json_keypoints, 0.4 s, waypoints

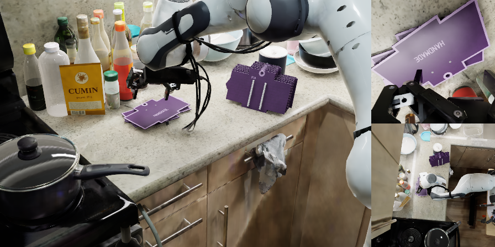R 809 -62 54, 32 5 -95, 39 91 18, 88. Camera -243 638 764, 66 -52 -54, -62 -78 0
{"arm": {"points": [770.3, -67.5, 167.5, 787.7, -110.6, 44.3, 829.5, -12.5, 63.5]}}

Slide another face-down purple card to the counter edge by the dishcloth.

{"arm": {"points": [791.4, -75.0, 158.4, 840.4, -123.0, 46.0, 823.9, -15.9, 45.3]}}
